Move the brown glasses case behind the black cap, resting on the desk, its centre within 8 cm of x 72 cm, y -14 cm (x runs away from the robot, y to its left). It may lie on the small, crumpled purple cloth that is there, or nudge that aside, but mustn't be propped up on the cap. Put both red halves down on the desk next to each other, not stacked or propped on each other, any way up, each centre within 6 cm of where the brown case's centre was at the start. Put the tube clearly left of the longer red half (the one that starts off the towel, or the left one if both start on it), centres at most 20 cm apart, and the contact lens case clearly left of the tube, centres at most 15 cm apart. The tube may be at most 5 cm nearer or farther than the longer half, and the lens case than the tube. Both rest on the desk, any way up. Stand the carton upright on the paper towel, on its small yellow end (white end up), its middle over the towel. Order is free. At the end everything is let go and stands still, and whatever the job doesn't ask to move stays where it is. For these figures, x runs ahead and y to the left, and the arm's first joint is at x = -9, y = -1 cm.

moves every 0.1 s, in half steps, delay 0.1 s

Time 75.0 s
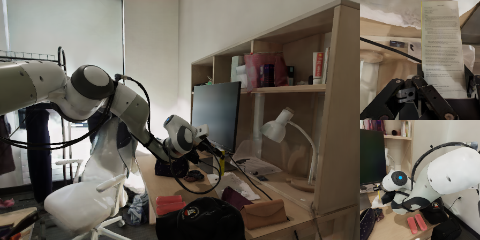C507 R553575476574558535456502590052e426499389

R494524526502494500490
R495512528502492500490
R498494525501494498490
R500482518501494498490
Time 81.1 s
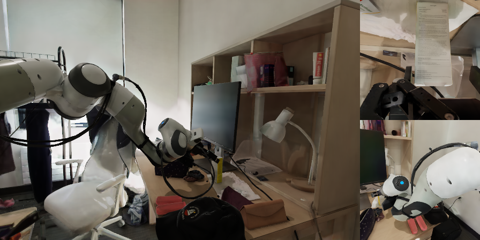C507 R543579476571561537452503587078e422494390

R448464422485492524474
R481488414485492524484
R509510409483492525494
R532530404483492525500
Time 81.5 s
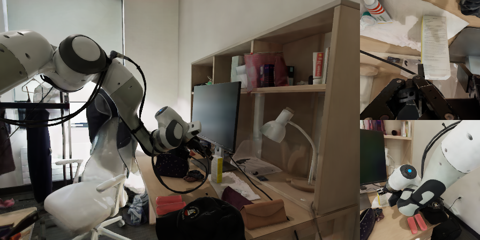C507 R536574467562570536447503585050e423477384

R538526421488496519500
R550526420488498517500
R550532420488498517500
R553540415487496522500
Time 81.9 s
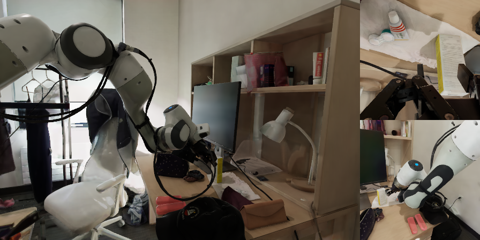C507 R538579456552578534443503582051e433472373

R552530426490498517500
R571536437488498517500
R579540452486498518500
R584546465486498520500
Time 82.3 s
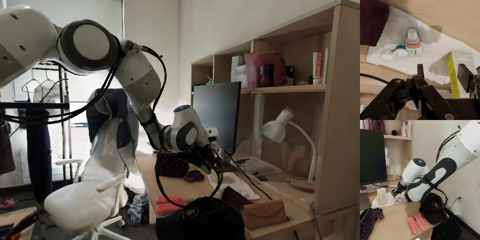C507 R541584448543585531439502579051e440472365

R588550472490500517500
R581548476495504512500
R575548486496506509500
R568546492498506509500
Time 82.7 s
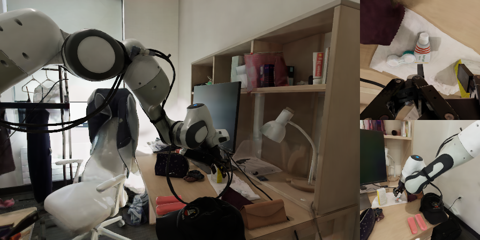C507 R546587445535590527435502576051e446477361

R565542496498506509500
R563538497498508507500
R564536493499508506500
R562534491499510506500
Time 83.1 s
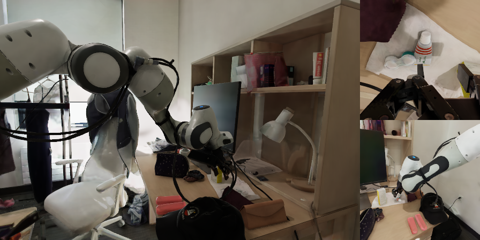C507 R549590448531592525433502575051e448483362

R559534490499510506500
R555534489499510506500
R550530486501510506500
R546526485501510504500
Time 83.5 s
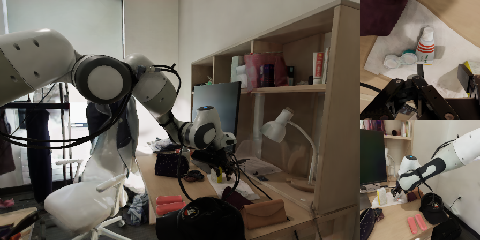C507 R551592449529593524433502574051e449488363

R541524482503510503500
R538522480503510503500
R536522479501510504500
R536522477501510504500
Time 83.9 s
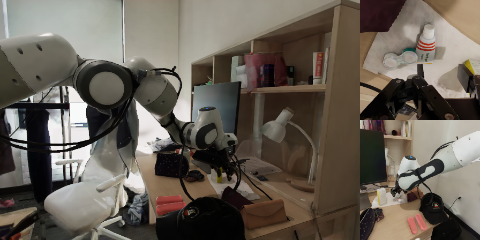C507 R552592449529593524433501574051e449491363

R536516481502508500500
R536504487503506497500
R532490494503504495500
R523478503
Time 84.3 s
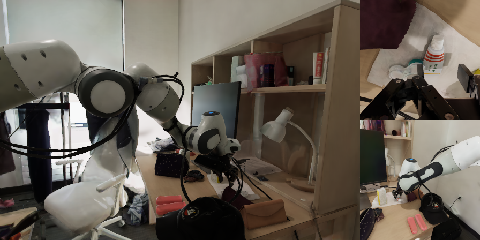C507 R554598446527594523436500576051e450495363

R514478507
R503484505
R497494503
R492500500
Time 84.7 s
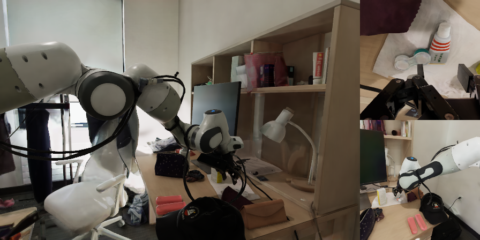C507 R558595447529593524436500577051e451496363

R493502498
R495502495
R495502495
R497502495
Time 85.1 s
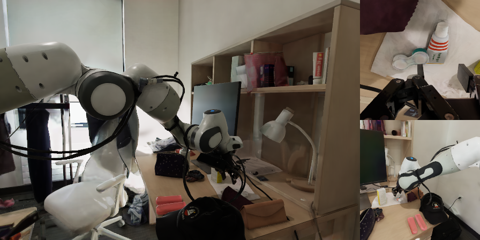C507 R557595447529593524436500577051e450496363

R495502495
R495500497
R495500497
R496498499
R498496499
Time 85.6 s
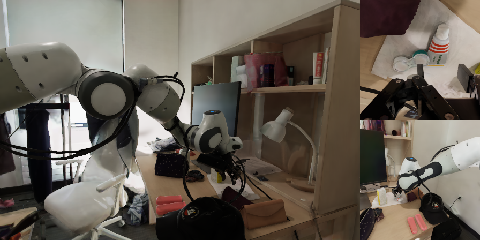C507 R557595447529593524436500577051e450496363

R498494499
R498494499
R500494498
R500496500
hold
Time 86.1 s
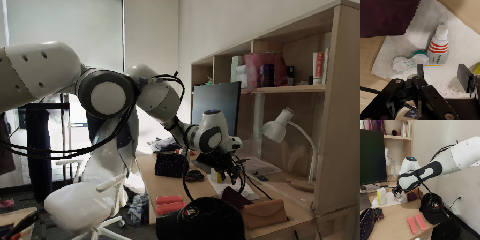C507 R557595447529593524436500577051e450496363

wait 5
R496518499499504502500
R489536497497506505500
R485550496496508507500
R485556497494508508500
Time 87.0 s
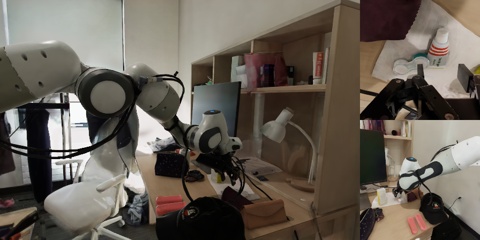C507 R556596446528593522437500577051e450496363

R488550503495506505500
R500544508497504503500
R510536514
R516532517
